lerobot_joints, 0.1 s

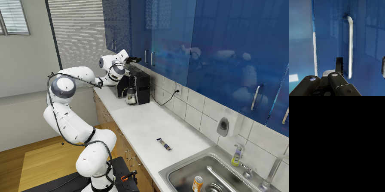R joints -41 -47 73 -115 -5 182 48, 466 549 668, 93 36 -8, -36 93 -1, 47. Camera -70 -620 941, 41 81 -42, 89 -45 0
{"j1.pos": -41.1, "j2.pos": -46.8, "j3.pos": 73.3, "j4.pos": -114.9, "j5.pos": -5.5, "j6.pos": 181.9, "j7.pos": 47.5, "grip.pos": 54}

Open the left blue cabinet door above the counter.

{"j1.pos": -50.0, "j2.pos": -44.3, "j3.pos": 79.4, "j4.pos": -108.6, "j5.pos": -6.0, "j6.pos": 182.1, "j7.pos": 47.2, "grip.pos": 53}
